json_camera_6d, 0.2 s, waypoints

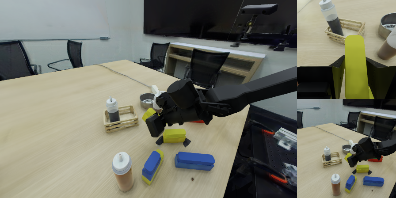R 15 85 424, -69 27 67, 62 -26 74, 27. Camera 421, 4 -82 -57
{"arm": {"position": [0.015, 0.085, 0.424], "rotation": [-0.377, -0.926, -0.016, 0.617, -0.264, 0.742], "gripper": 0.027}}

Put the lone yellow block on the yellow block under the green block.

{"arm": {"position": [0.018, 0.065, 0.410], "rotation": [-0.286, -0.957, -0.057, 0.594, -0.223, 0.773], "gripper": 0.000}}
